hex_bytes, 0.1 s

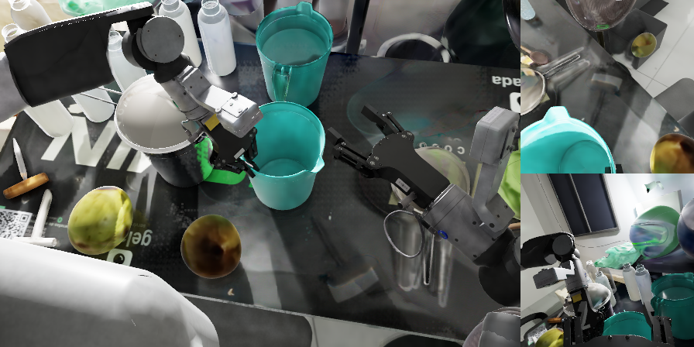R 95 511 305, -67 -1 74, 70 32 64, 69. L -52 678 325, 46 81 -36, -69 7 -72, 5. Camera 864, -5 90 42, 100 6 0

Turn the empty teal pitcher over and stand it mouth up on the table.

8008008008008008000017F87FA80B800800800FFF
